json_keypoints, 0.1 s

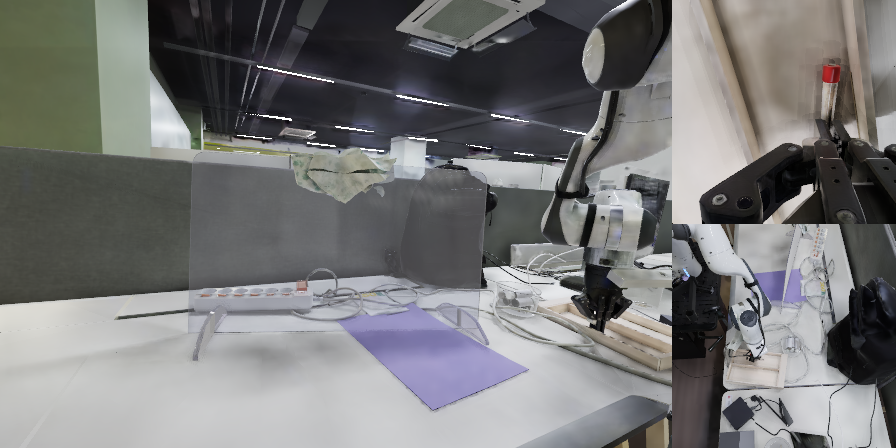R 394 -557 23, 1 -6 -100, 42 91 -6, 7. Camera 53 327 330, 91 -40 -12, -39 -92 5
{"arm": {"points": [393.5, -549.2, 142.4, 388.6, -569.3, 23.5, 400.0, -544.6, 21.9]}}

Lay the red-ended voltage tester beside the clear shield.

{"arm": {"points": [393.5, -549.3, 142.4, 389.1, -565.6, 23.2, 397.4, -547.4, 22.1]}}
